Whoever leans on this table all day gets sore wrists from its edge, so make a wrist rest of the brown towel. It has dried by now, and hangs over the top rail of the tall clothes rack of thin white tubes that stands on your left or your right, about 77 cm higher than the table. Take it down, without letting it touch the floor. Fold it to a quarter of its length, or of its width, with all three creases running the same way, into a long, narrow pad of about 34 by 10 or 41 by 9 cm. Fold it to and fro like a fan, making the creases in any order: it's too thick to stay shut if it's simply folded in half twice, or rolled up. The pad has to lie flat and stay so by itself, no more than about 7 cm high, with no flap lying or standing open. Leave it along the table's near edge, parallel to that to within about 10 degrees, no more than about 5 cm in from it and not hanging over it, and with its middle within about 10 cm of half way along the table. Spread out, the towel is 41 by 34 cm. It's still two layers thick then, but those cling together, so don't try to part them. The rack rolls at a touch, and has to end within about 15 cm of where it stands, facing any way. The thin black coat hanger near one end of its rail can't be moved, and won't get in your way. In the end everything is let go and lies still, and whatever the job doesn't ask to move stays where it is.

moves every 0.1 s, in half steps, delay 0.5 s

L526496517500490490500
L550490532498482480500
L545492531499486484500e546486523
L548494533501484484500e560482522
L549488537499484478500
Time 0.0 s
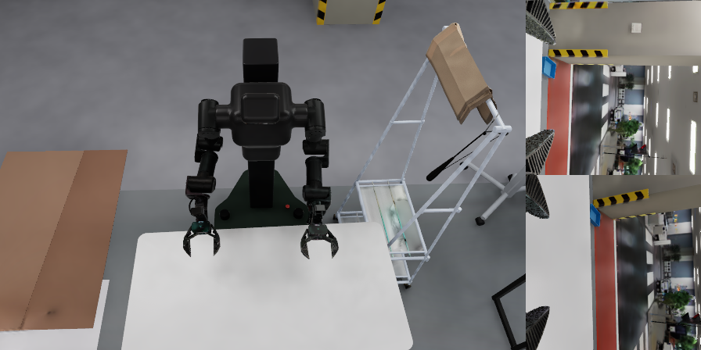C555 R439888408507528404400503493095e438865557 L562875403504499400400497496094e564868554

L536492533499486484500
L544492536499484484500e539482520
L553488540500482480500e547478521
L540490533500486482500
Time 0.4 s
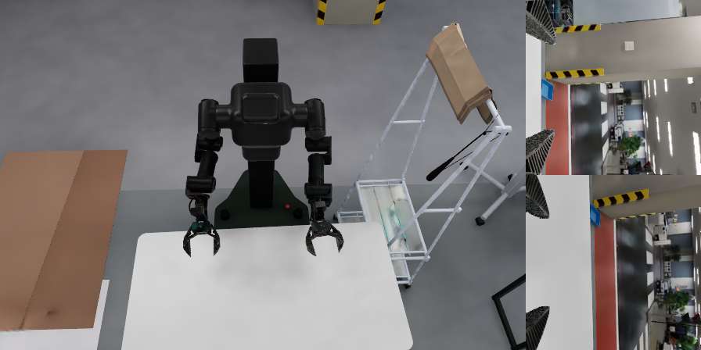C555 R439888408507528404400503493095e438865557 L572874408515497401402508484094e568867558

L542492536501484484500
L554488542500482480500e521482524
L549488537500484482500e526482519
L546488535500484482500
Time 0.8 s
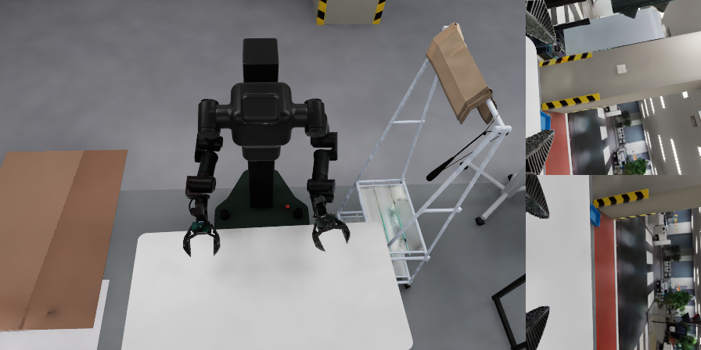C555 R439888408507528404400503493095e438865557 L582871415527493404406521472094e575863562

L552484542500482480500
L547490539501484484500
L547488539503482483500
L552484544502480479500
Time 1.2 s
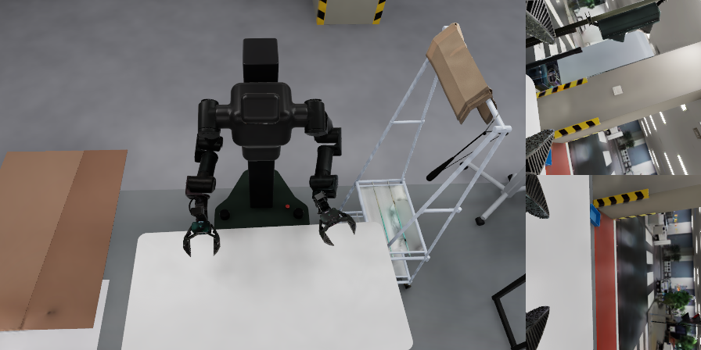C555 R439888408507528404400503493095e438865557 L591869422537488408414533461094e579860567

L545484540500484482500e514484516
L545488540501484484500e514484516
L548482543500482480500
L543486540501482484500
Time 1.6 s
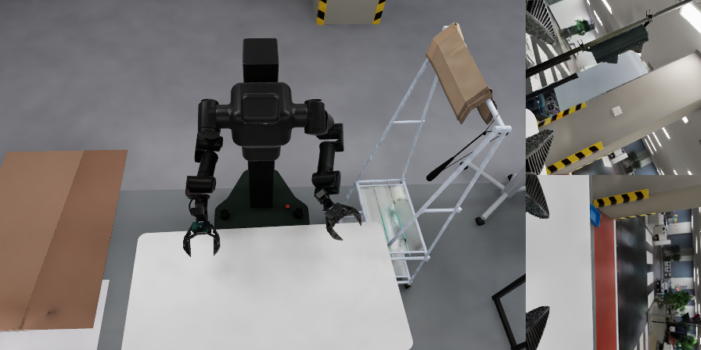C555 R439888408507528404400503493095e438865557 L601866430546483413424544452094e581857571

L544486542503482483500
L547482547502480479500
L544484542500482482500
L542486542503482483500
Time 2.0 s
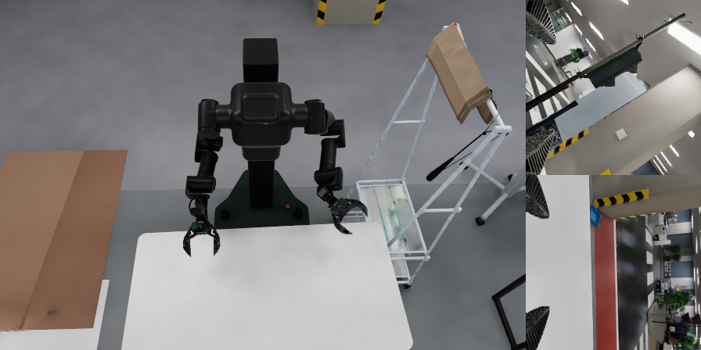C555 R439888408507528404400503493095e438865557 L610863438554476419437553443094e583855574

L547482549502480481500e509484514
L540482543501482484500e513486512
L537482541502484481500
L543480548502480479500
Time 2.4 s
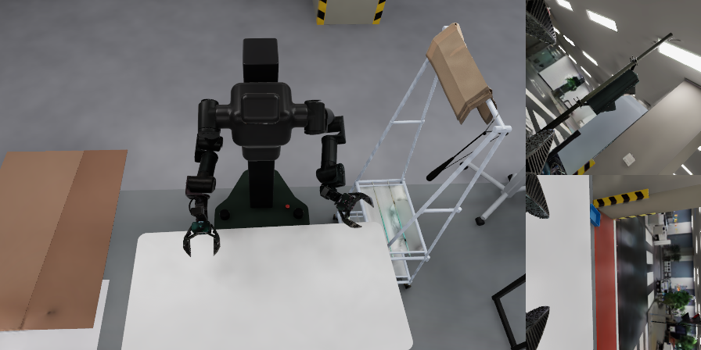C555 R439888408507528404400503493095e438865557 L619859447560469427453561436094e582853577

L540484543503482483500
L538484543503482483500
L542478552502478481500
L536484545503482485500
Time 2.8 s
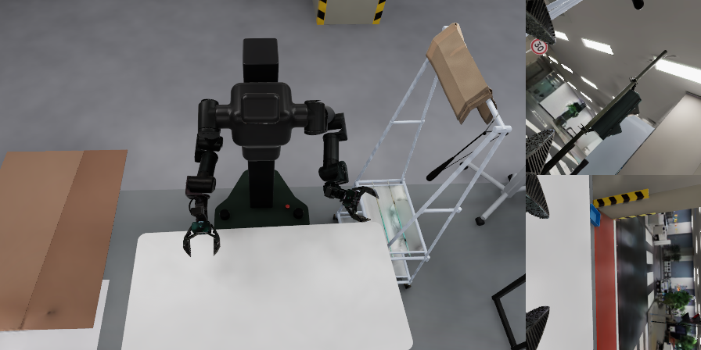C555 R439888408507528404400503493095e438865557 L628855457565460435472566431094e583850580

L534482544503482483500e508488509
L540476553504478479500e510488508
L531480542503482483500
L532480544503482483500
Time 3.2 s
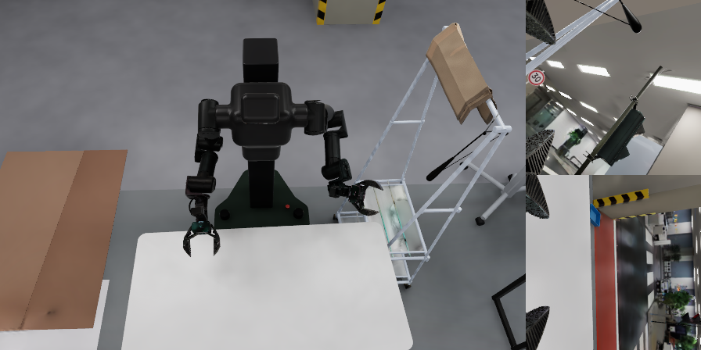C555 R439888408507528404400503493095e438865557 L635851465567453443488569429094e583849581

L536478554502478481500
L530482547503482485500
L528480547503482485500
L532474555504476481500
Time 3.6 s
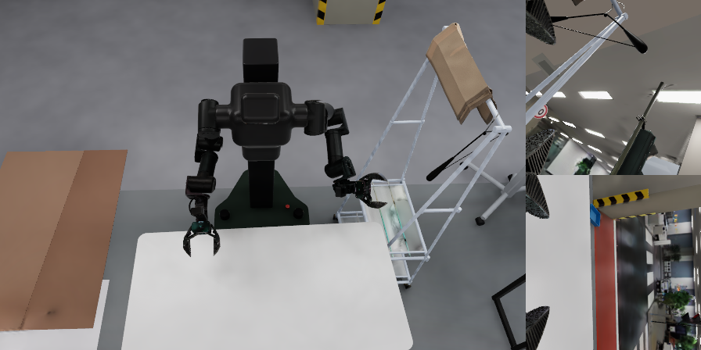C555 R439888408507528404400503493095e438865557 L642847474568445452507571430094e583848583

L528480545503480483500
L524478546503482485500
L528472555502476481500
L524478548503480485500
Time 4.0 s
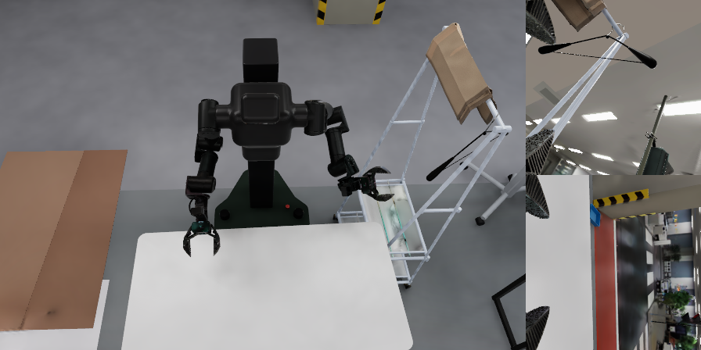C555 R439888408507528404400503493095e438865557 L648843483567438460524570433094e582847584

L522478546503480485500
L523470559502476481500
L521478549501480485500
L518476547501480487500e482508500
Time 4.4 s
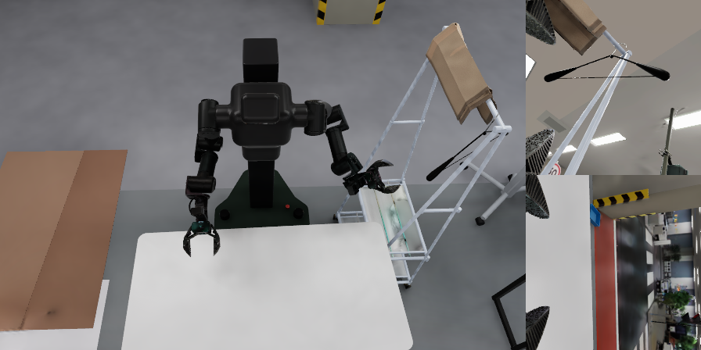C555 R439888408507528404400503493095e438865557 L653838493565431468542567439094e581847585

L518470557503476483500e479510498
L519476549501480487500
L517474550501480487500
L514468558503474483500
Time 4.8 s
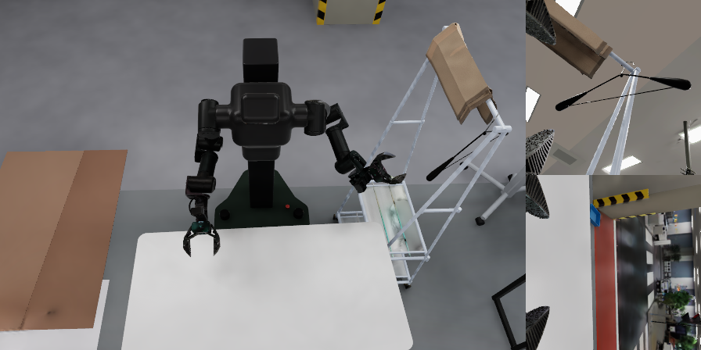C555 R439888408507528404400503493095e438865557 L658833504560424476558562447094e580847586

L513474550503478485500
L512468555503478485500
L514458568502472481500
L517450578502466479500e488512492
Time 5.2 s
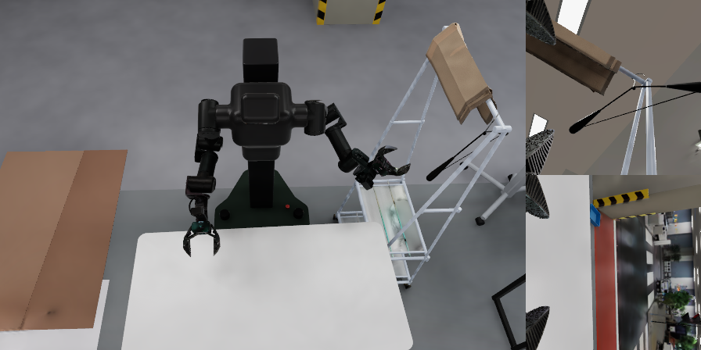C555 R439888408507528404400503493095e438865557 L661828513556419483570557457094e577848585

L515448579504466479500e490514490
L515442583502466479500
L517432582502466479500
L520420574502470479500
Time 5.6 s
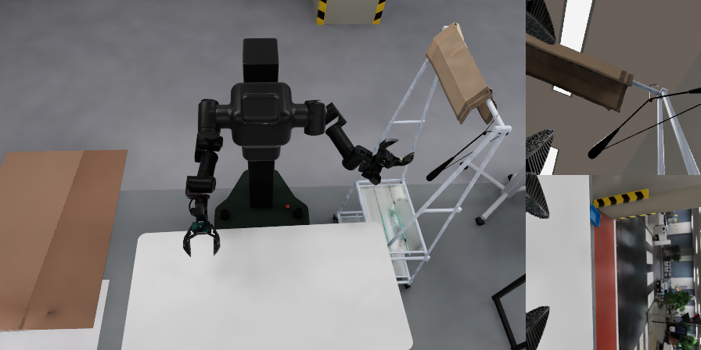C555 R439888408507528404400503493095e438865557 L664822524548413491582549471094e577848585

L523412569502472479500
L515444540501484487500e513500493
L505480515501494496500e498508492
L501502506
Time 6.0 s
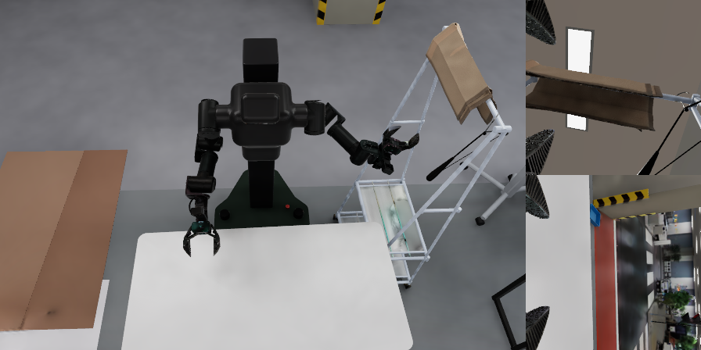C555 R439888408507528404400503493095e438865557 L667811540536407499593536493094e576849584

hold
hold
hold
L516464490500500498480
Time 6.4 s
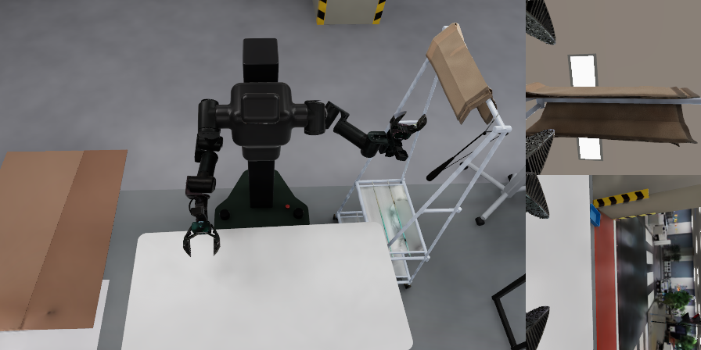C555 R439888408507528404400503493095e438865557 L670797550526403502596526507094e580848584

L532428479499500496480
L535406470501500494483
L535406470501500494492
L535408472501500494500
L535408472500500492500e559474479
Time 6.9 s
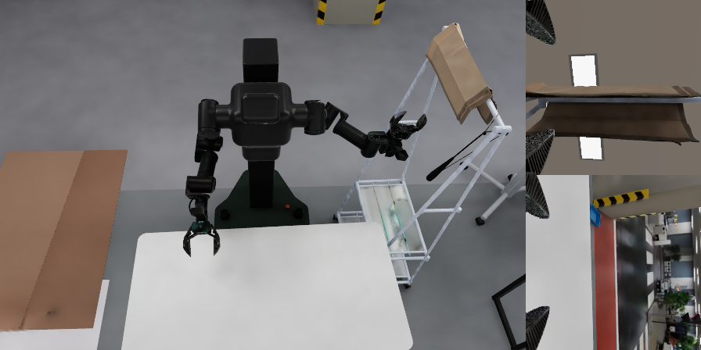C555 R439888408507528404400503493095e438865557 L671797551526403502596526508093e580848584

L527410484e545474489
L520412498
L511428502
L506442501
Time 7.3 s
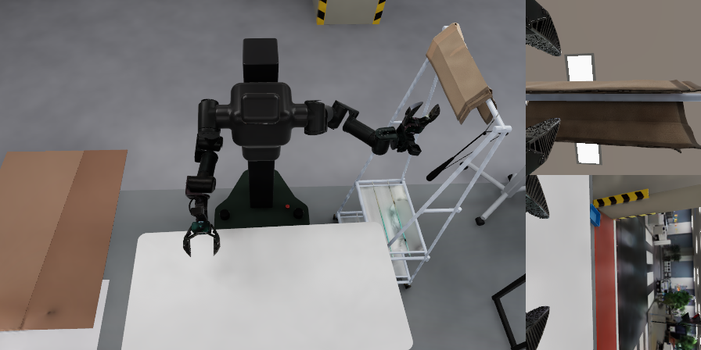C555 R439888408507528404400503493095e438865557 L679780545523403502597524508074e591844582

L504464499
L502478500
L502490500500500500460
L500496500500500500460
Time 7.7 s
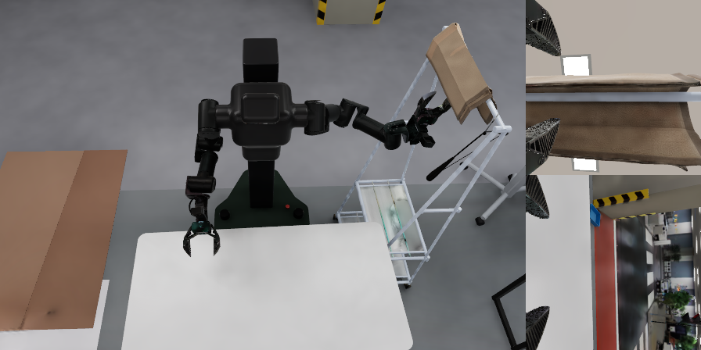C555 R439888408507528404400503493095e438865557 L685763543521402502597521508074e600838580

L500498500500500500460
L500498498500500500460
L500498498500500500463
L500500498500500500474
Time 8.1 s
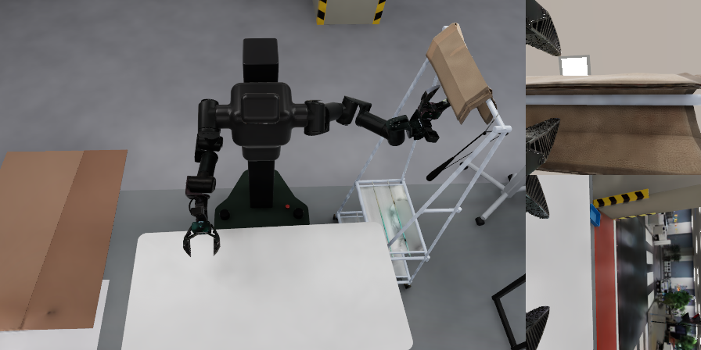C555 R439888408507528404400503493095e438865557 L685756543521402502598521508071e602835580

L500500498500500500489
L500500500500500500492
L500500500500500500492
L500500500500500500492
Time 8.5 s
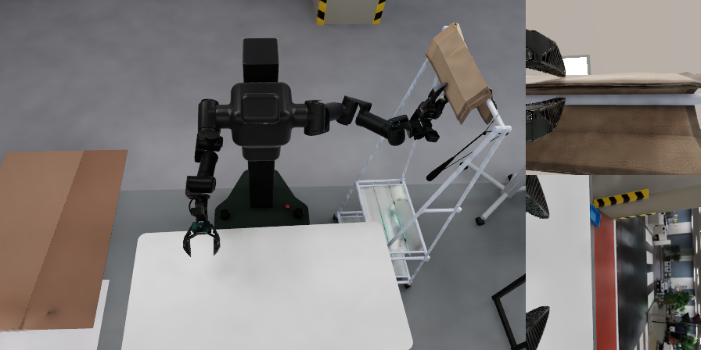C555 R439888408507528404400503493095e438865557 L685756543521402502598521508012e602835580

hold
hold
hold
hold
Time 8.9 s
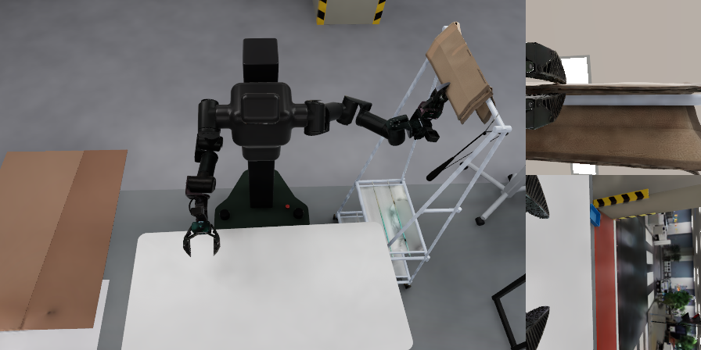C555 R439888408507528404400503493095e438865557 L685756543520402502598521508009e602835580

L500500500500500500540
L500500500500500500540
L500500500500500500539
L500500500500500500522
L500500500500500500510
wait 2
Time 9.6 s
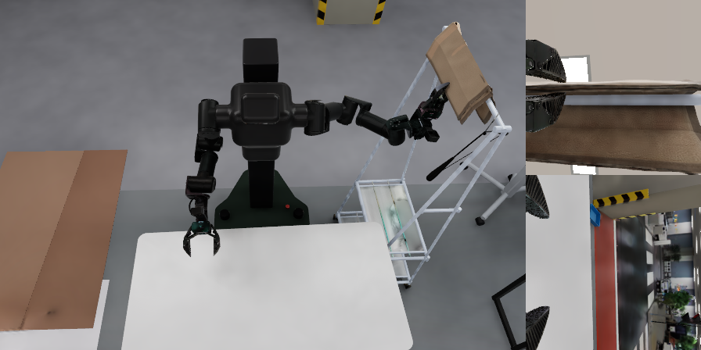C555 R439888408507528404400503493095e438865557 L685756543521402502598521508023e602835580

hold
hold
L503492485
L506482470
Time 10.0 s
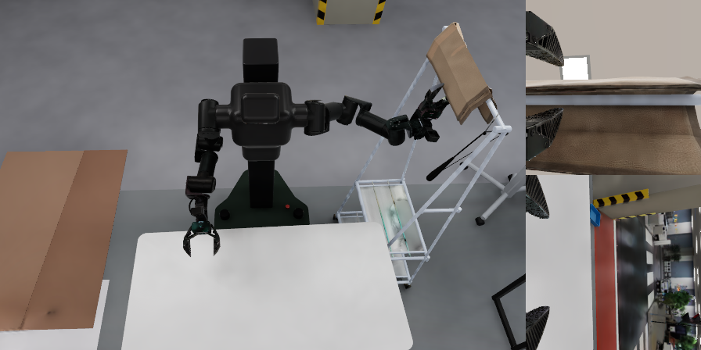C555 R439888408507528404400503493095e438865557 L685756543521402502598521508053e602835580

L503486475502502500460
L502498491502500500460
L502502502500500502460
L500502500500500500473
L500502500500500500485
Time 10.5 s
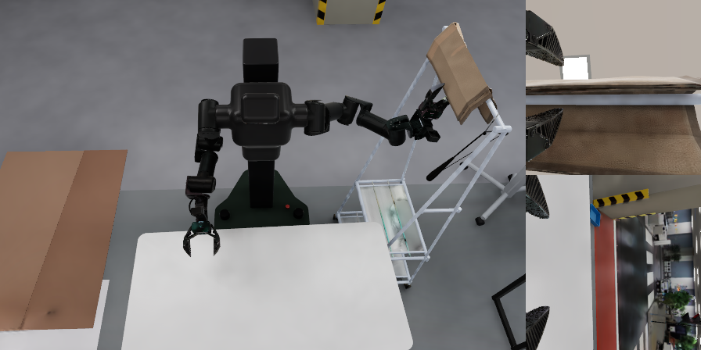C555 R439888408507528404400503493095e438865557 L686754541521402503597521508053e603834580

L500502500500500500492
L500500500500500500492
L500500500500500500492
hold
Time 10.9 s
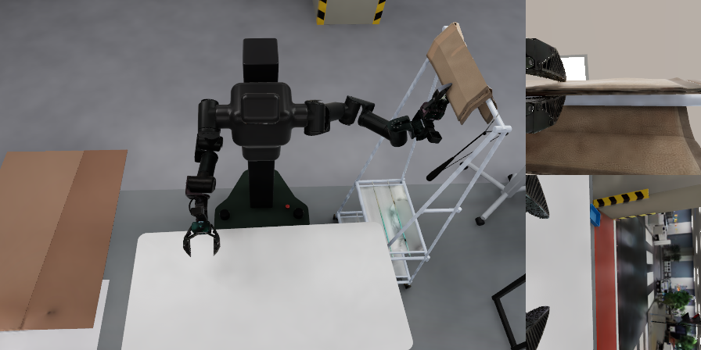C555 R439888408507528404400503493095e438865557 L686753539521402502598521508012e605834579

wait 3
L471492500502502500492
L442484498504504499492
L426478497505504497492
L450484496505504497492
L452482496503504497492
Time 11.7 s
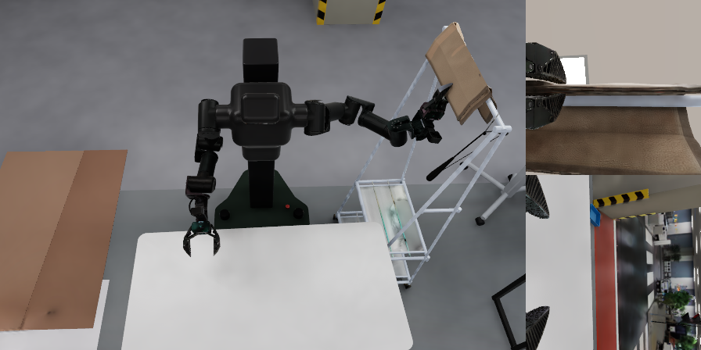C555 R439888408507528404400503493095e438865557 L686753539520402502598521508009e603834580

L440474494503504497492
L425468493505504495492
L450478496
L454476495
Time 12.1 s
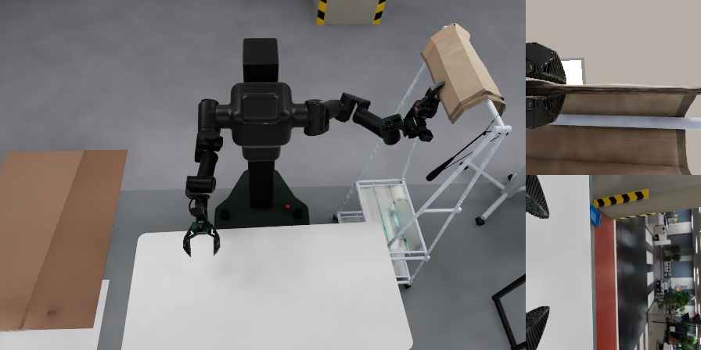C555 R439888408507528404400503493095e438865557 L677751539520402499598520506009e599833585

L443470494502502500492
L429464491503504497492
L454476495
L453474491
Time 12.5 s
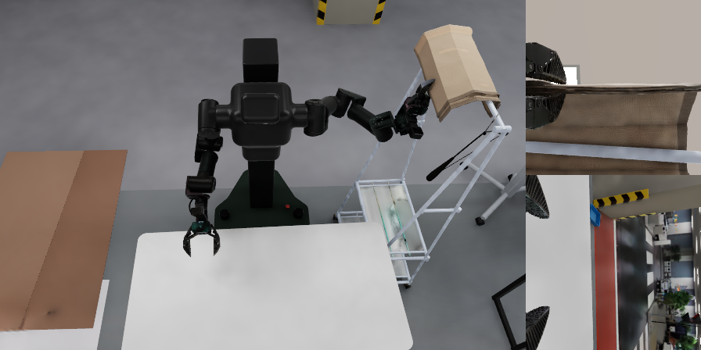C555 R439888408507528404400503493095e438865557 L664746537518402495598518504009e594831591

L443468490502502500492
L429462484502506498492
L455474491
L441464482502504498492
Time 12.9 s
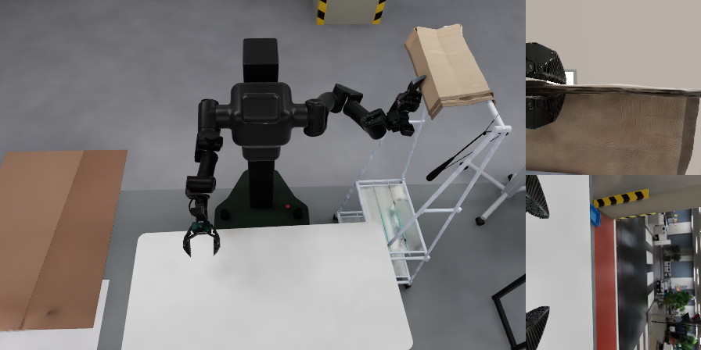C555 R439888408507528404400503493095e438865557 L655742536519402494598518504009e591828594

L419450476500504500492
L414450461500510500492e523480495
L437464454501514504492e529506482
L447470460497514505492
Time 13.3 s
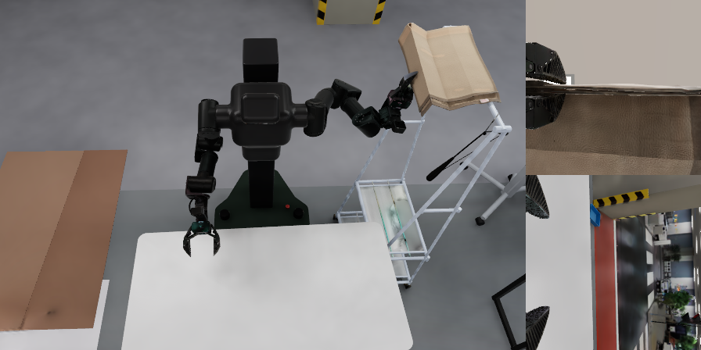C555 R439888408507528404400503493095e438865557 L645736535518402493598518502009e589823597

L464480477498510500492
L486508464501512504492e515540472
L493528446502514510492e518562459
L493534440499518515492
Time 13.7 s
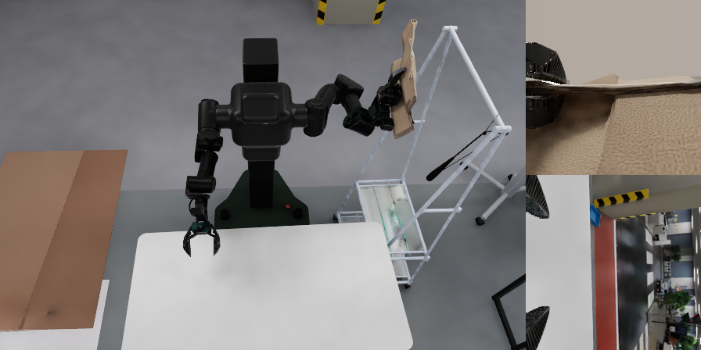C555 R439888408507528404400503493095e438865557 L631727529519402492598519499009e592818598

L498522462500512510492
L498528462502512508492
L496538452502514512492
L498546441503518516492e505544464
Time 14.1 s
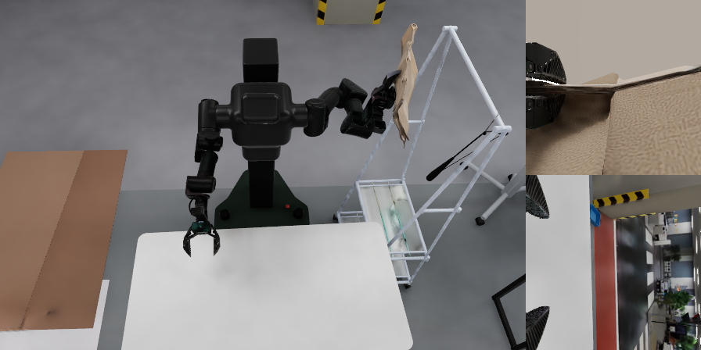C555 R439888408507528404400503493095e438865557 L625726521522403490597522491009e597822593

L498530462502512510492e499532478
L495532466502512510492
L490540455504516511492
L492550444505520515492
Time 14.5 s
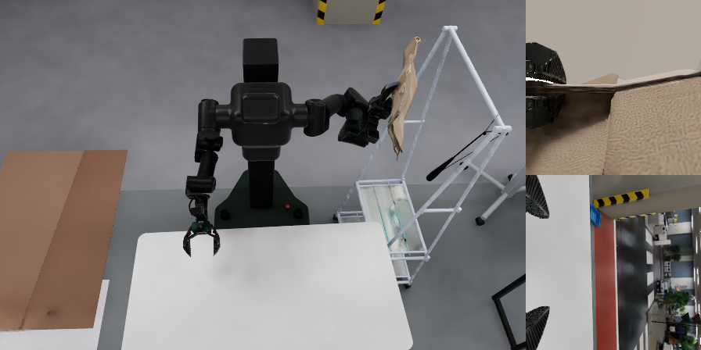C555 R439888408507528404400503493095e438865557 L624733510529405486593531482009e601829585

L495532464502512510492
L493532465502512512492e495524478
L486540454505514513492
L485550446507518515492
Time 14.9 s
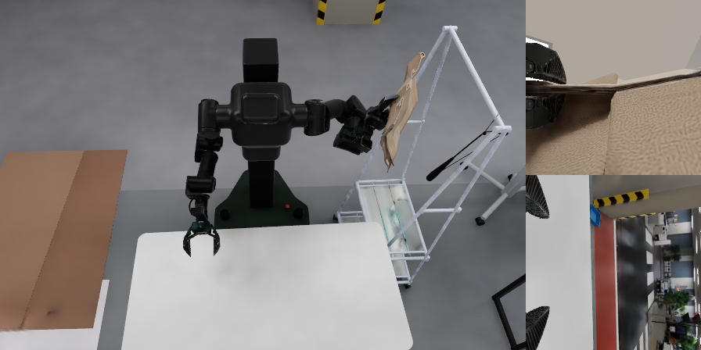C555 R439888408507528404400503493095e438865557 L624740502534408481589538475009e602835580

L491532465504512509492
L487532466504512509492
L483540457507514513492
L480550445510518516492
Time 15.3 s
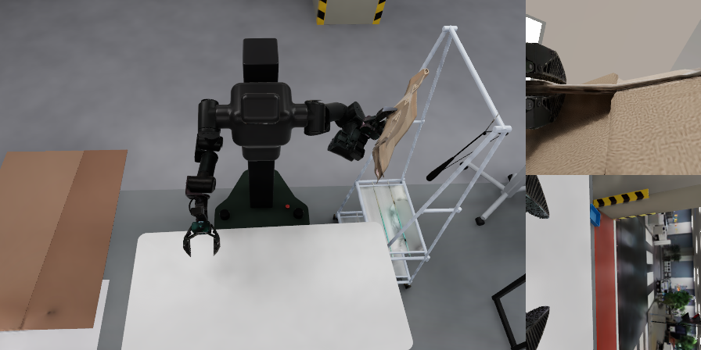C555 R439888408507528404400503493095e438865557 L622748494540412475583546468009e602839576

L487532466506512511492
L483530467506510509492
L477538460507514513492
L475548450509516514492e495518478
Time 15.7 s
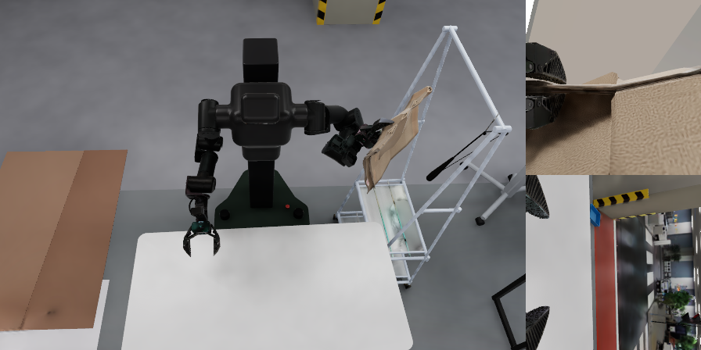C555 R439888408507528404400503493095e438865557 L620756485544416468575554463009e601843573

L483530469506510509492e503508485
L479530468506510509492
L473538461508512510492
L471548451511516514492
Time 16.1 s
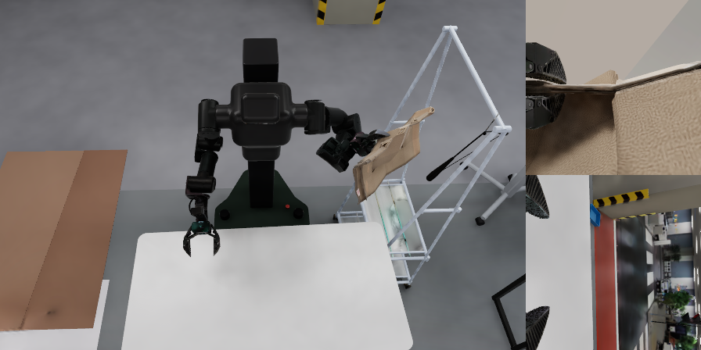C555 R439888408507528404400503493095e438865557 L616764477548423459567563460009e600847570

L481530469506510509492
L477530470508510509492
L471538461510512510492
L466546454511514512492
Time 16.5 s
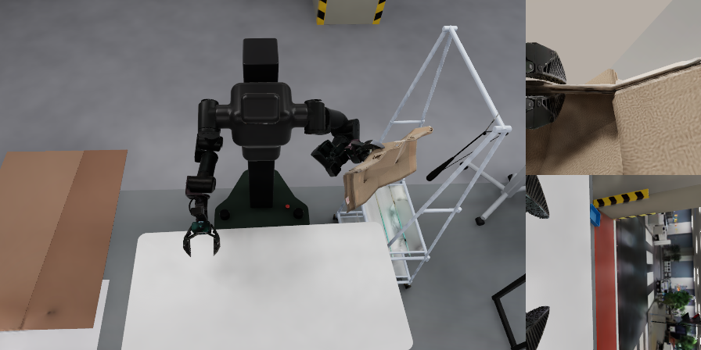C555 R439888408507528404400503493095e438865557 L612771469550429450558570459009e598850567

L477528470506508507492
L475528470508508507492e499508484
L468536464510512508492e497510484
L460544455512514510492
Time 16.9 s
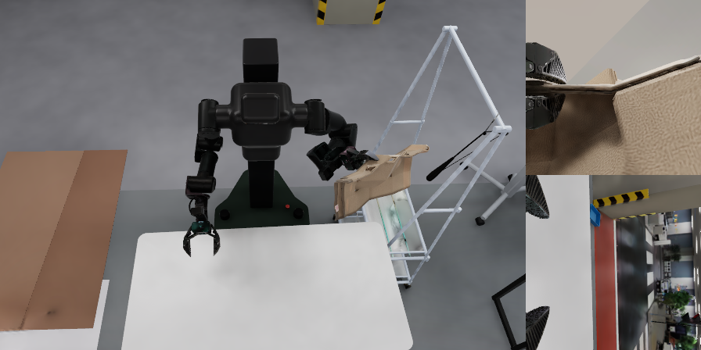C555 R439888408507528404400503493095e438865557 L607779461550437441549577459009e596853564

L476528472508508507492
L476528472508508507492
L466536464510512508492
L460546457512512510492
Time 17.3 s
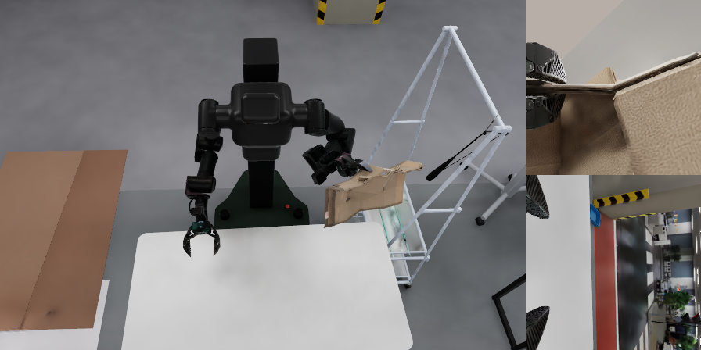C555 R439888408507528404400503493095e438865557 L601787453550444434541583461009e593856562

L474528475508508507492
L472526473507508505492
L464534467509510506492
L459544460512512508492
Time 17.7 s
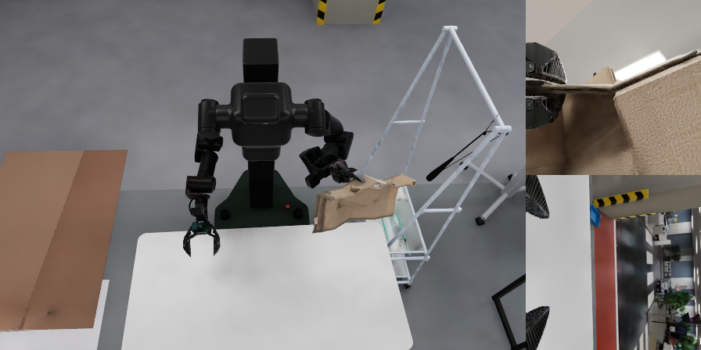C555 R439888408507528404400503493095e438865557 L595794446547452426534587465009e591858559

L472528473508508507492
L472526475507508505492
L462536467511510506492
L455544460514512507492
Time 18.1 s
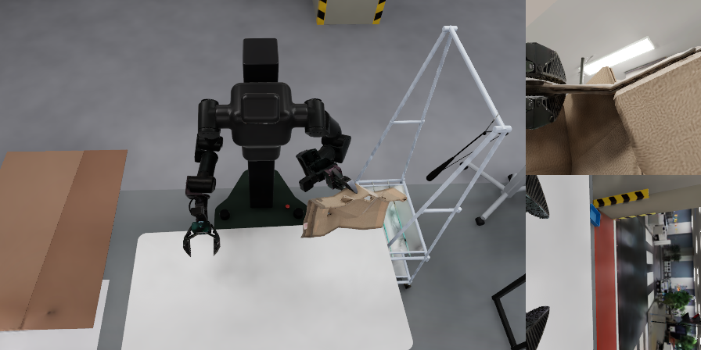C555 R439888408507528404400503493095e438865557 L589802439544460420527591469009e588861557

L470526476508508507492
L471526478507506505492
L463536469511510506492
L455542462514512507492
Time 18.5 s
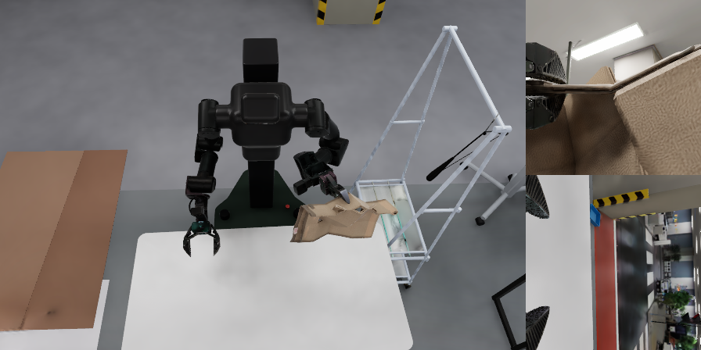C555 R439888408507528404400503493095e438865557 L582809433540468414521594475009e585863555

L471522478507506505492
L468524476507506505492
L461536469511510506492
L451542463513512505492
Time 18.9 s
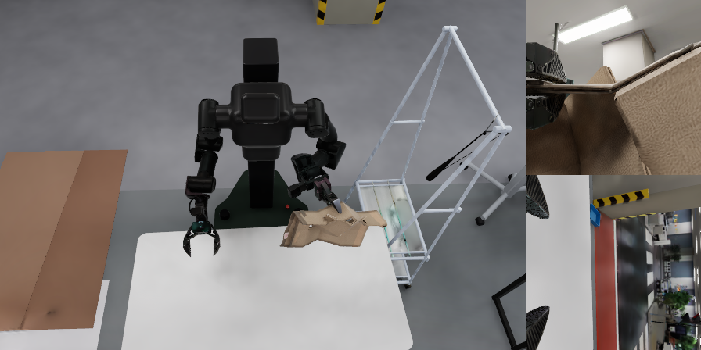C555 R439888408507528404400503493095e438865557 L574817427536477409515597481009e581865552

L469524478507508503492
L469524478507508505492
L461534471511508506492
L452542465513510505492
